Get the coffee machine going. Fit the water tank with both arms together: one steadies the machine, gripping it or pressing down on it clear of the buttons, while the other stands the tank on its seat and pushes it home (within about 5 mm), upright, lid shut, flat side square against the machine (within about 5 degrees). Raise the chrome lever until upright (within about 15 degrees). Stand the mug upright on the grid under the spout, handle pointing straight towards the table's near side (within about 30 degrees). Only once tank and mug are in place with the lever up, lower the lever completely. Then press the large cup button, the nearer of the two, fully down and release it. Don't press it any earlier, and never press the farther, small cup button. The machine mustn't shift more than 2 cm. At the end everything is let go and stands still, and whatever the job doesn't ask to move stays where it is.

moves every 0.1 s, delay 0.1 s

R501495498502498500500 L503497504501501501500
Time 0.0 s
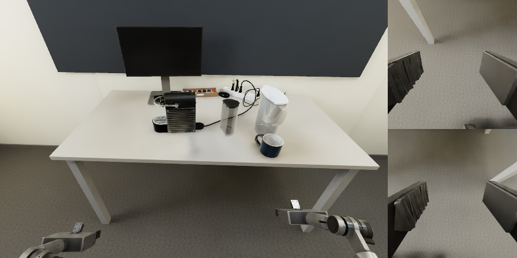C536 R605695361501581558600499499072e608630245 L392706344500582558600500500072e390630230 E500536

R502492494503496499500 L507495506501503501500
R506483488506491498500 L516487515503506502500e489499509
R508473484509486498500 L523480523504509504500e488500514
R514462477511483497500 L531473532506513505500
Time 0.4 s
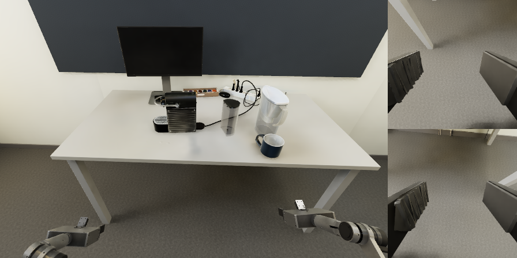C536 R607687359496576565600498510072e616628238 L397701350502579561600502493072e388630234 E500536

R518453472514480498500 L538467540508515505500
R523451466512481500500 L542463542509516506500
R525450463508484501500 L545460541509517507500
R526448464505487503500 L547458537510517507500e493496535
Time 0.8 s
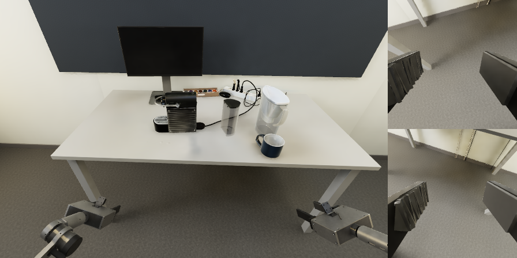C536 R614664347475561575593492537072e642614220 L414686367510572569595514472072e387630246 E500536

R529450463502489504500 L548456534510518507500e493495535
R528449465499491506500 L549456529510519508500
R528448465496493508500 L551453527511519507500
R528446467494495509500 L551454524511520507500
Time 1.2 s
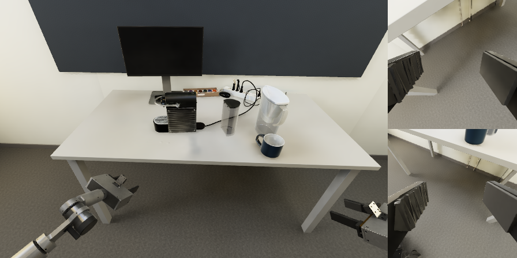C536 R624640333457555571586499552072e661590209 L435667382523562575581530450072e386628261 E500536

R529446469492497510500 L551453522511520508500
R528445471489498510500 L552451516511520508500
R528445472487499510500 L554450511512521508500
R522452479485501507500 L554451505512522509500
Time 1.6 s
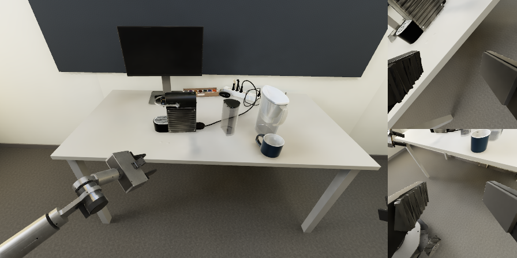C536 R634614319443556560580521556072e667572204 L457646390539553575558549435072e385622278 E500536

R517458487484502505500 L554451500513523509500
R505466503479504499500 L555450494513524509500
R494472518474506494500 L553452491513524510500
R483486528475504489500 L553451485515526510500
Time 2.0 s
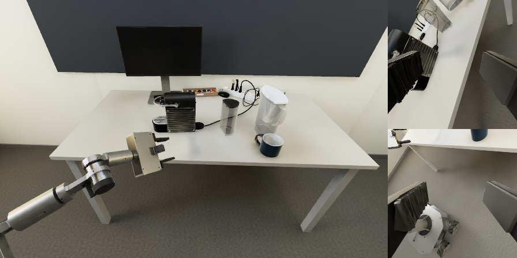C536 R638596317443569544582540542072e675550215 L481624389558546567525568431072e385611294 E500536

R477498537477505485500 L551452478515528511500
R469511544481504481500 L547455470516529512500
R465522550485503479500 L545456464518531512500
R464523549487503479500 L539463461517530512500
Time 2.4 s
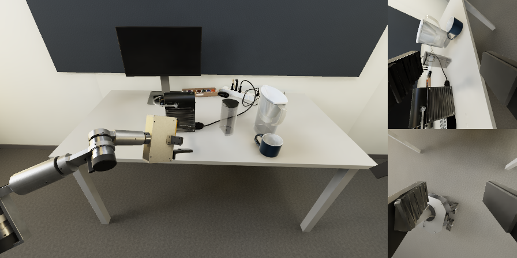C536 R626597334466591522593530523072e678531253 L503604378576544548484584449072e386594310 E500536

R464521549487503480500 L533467461516528511500
R469517542489502484500 L526474467512522508500
R473514535492501487500 L521479473509517506500
R484509523495501492500 L515487482507512505500
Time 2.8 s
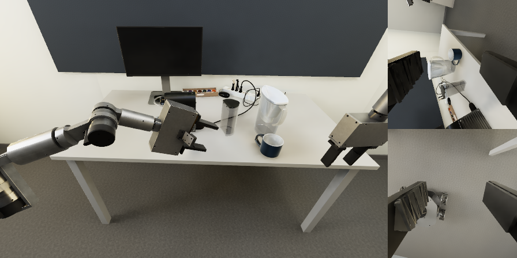C536 R612606353493600504599506515072e663535294 L516591363584548527457588480072e389579319 E500536

R490505514497501496500 L509492489504507503500
R498502506499501497500 L505498494501503501500
R500500502 L502501497
R503500501 L501502498
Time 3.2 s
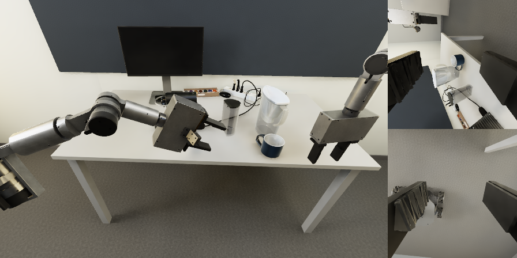C536 R608608357500600500599500515072e654537304 L519587359584549522452587488072e392574321 E500536

R503500501 L501502499
R503500501 L501502498
R503500501 L501502498
R502500500
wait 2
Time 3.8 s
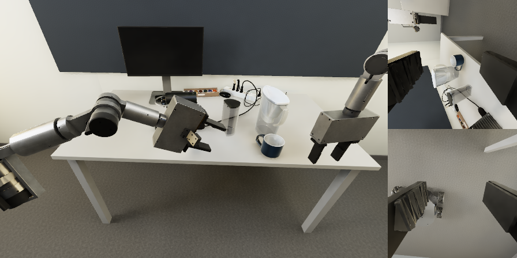C536 R608608357500600500599500515072e654537304 L519588359584550521452587488072e392575321 E500536

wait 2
B505501500
B509502501
B514504502
B517505502
B518505503
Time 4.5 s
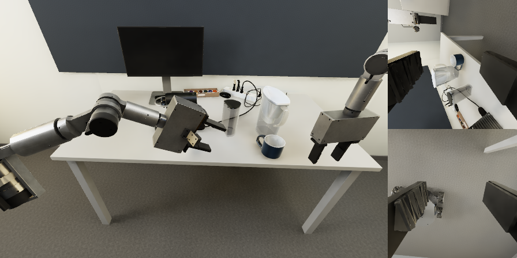C536 R601609359500600500599500515072e647538306 L512589360584550522452587488072e385576322 E500536

B518505503
B518505503
B518506503
B518506503
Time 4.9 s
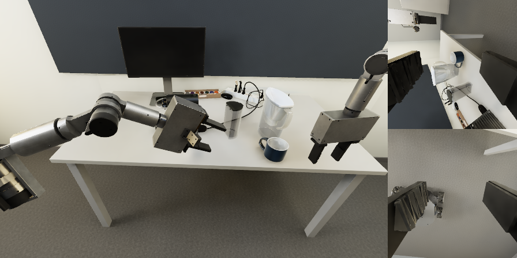C536 R605613356500600500599500515072e651542303 L516592357584550521452587488072e389579319 E500536

B518506503
B518506503
B518506503
B518506503
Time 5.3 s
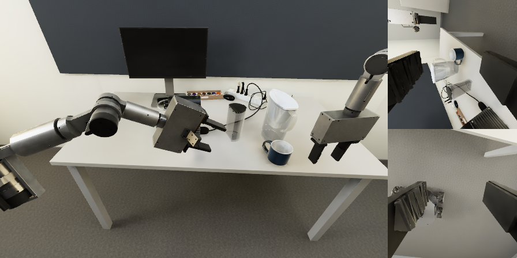C536 R604609359500600500599500515072e651538306 L515589360584550522452587487072e389576321 E500536

B518505503
B518505503
B518505503
B518506503
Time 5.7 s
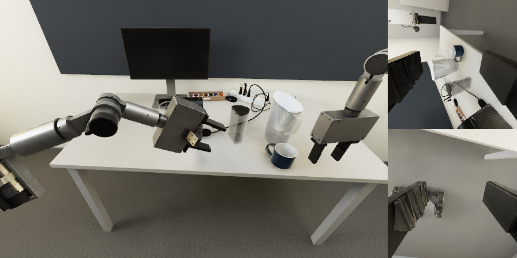C537 R607611356500600500599500515072e653540302 L518591357584550522452587488072e391578318 E500536

B518506503
B518506504
B518506504
B518506503
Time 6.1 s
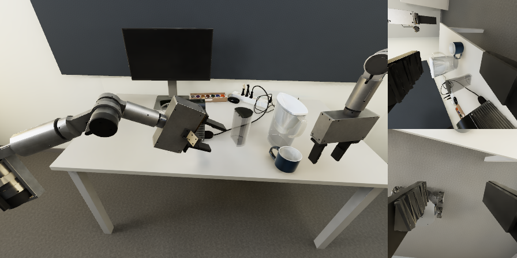C536 R603607361500600500599500515072e649536308 L514587362584550521452587488072e388574324 E500536

B518505503
B518505503
B518505503
B518506503
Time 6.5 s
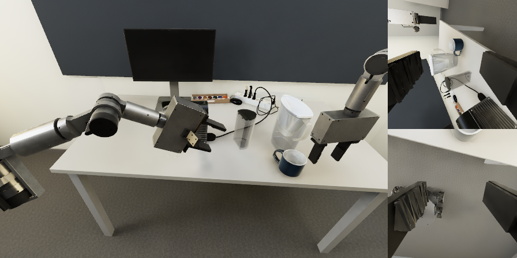C536 R607609358500600500599500515072e653538305 L518588359584550522452587488072e391575320 E500536

B518506503
B518506504
B518506504
B517505503
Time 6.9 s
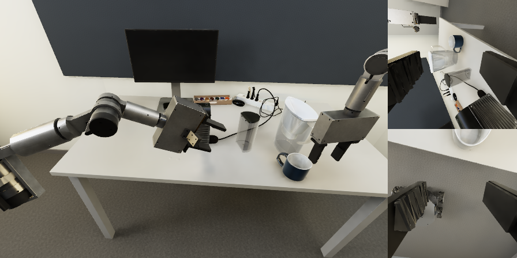C536 R607607360500600500599500516072e654536308 L518587360584550523452587487072e392574320 E500536

B517505503
B518505503
B518506503
B518506504
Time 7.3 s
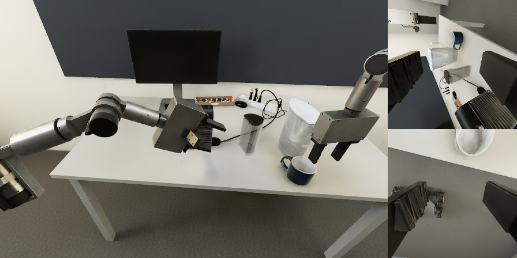C536 R606608359500600500599500515072e652537305 L517588360584550522452587488072e390575321 E500536

B518506503
B518506503
B518506503
B518506504
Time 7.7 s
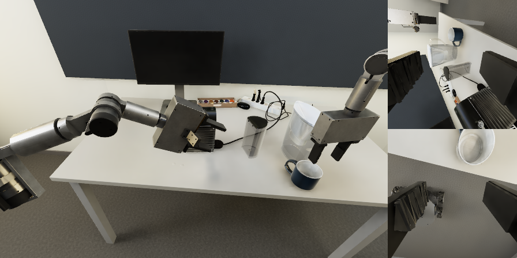C536 R604604357500600500599500515072e650533304 L515584358584550522452587488072e388571319 E500536

B518505503
B518505503
B518505503
B518506504
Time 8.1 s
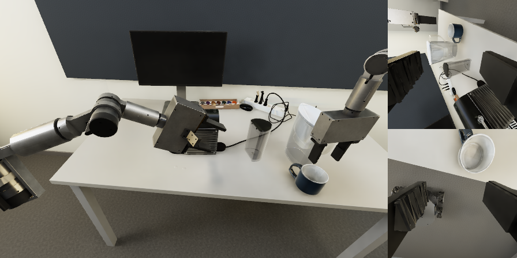C537 R607610356500600500599500515072e653539303 L518589357584550522452587488072e391576318 E500536

B518506504
B518506503
B518506503
B518505503
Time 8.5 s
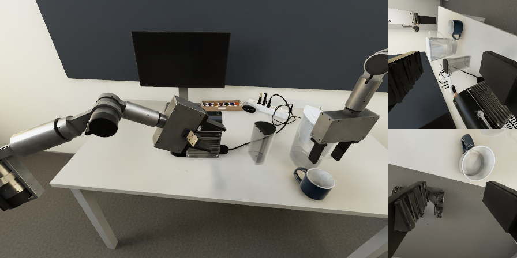C536 R606608359500600500599500516072e653537306 L517588360584550522452587487072e391575320 E500536

B518505503
B518505503
B518506503
B518506503
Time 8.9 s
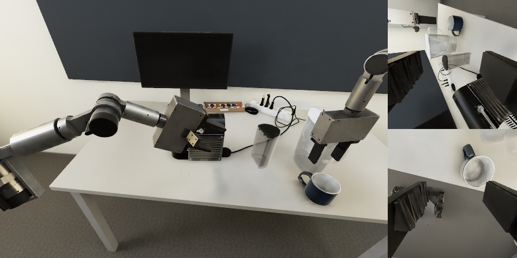C537 R608608356500600500599500515072e655537303 L519588357584550522452587487072e393575317 E500536

B518506504
B518506504
B518505503
B518505503
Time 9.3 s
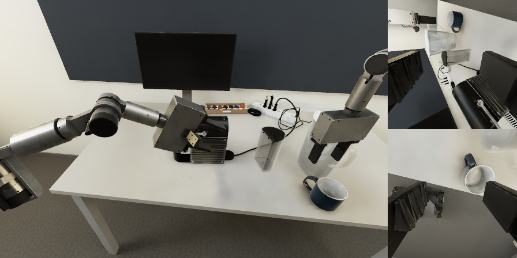C536 R604605357500600500599500515072e651534304 L515584358584550522452587487072e389571319 E500536

B518505503
B518506503
B518506503
B518506503
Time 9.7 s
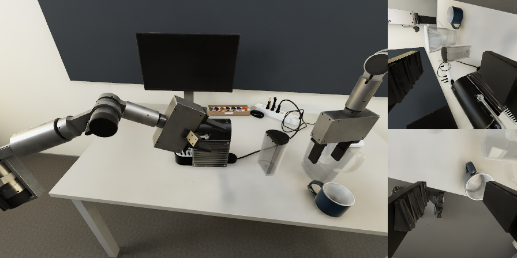C536 R606608359500600500599500515072e652537306 L517588359584550522452587488072e390575321 E500536

B518506504
B518505504
B518505503
B518505503
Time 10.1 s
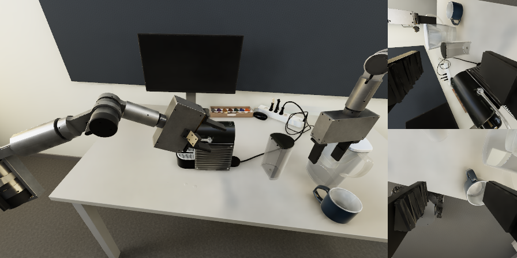C536 R605608357500600500599500515072e651537304 L516587359584550521452587488072e389574320 E500536

B518506503
B518506503
B518506504
B518506503
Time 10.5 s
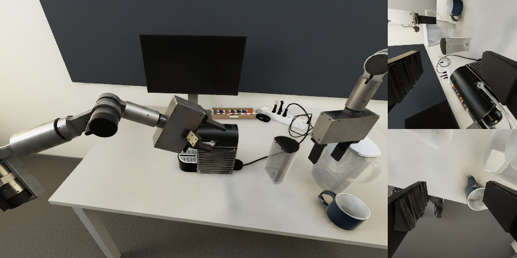C536 R604609354500600500599500515072e650538301 L515589355584550522452587487072e388576316 E500536

B518505503
B518505503
B518505503
B518506503
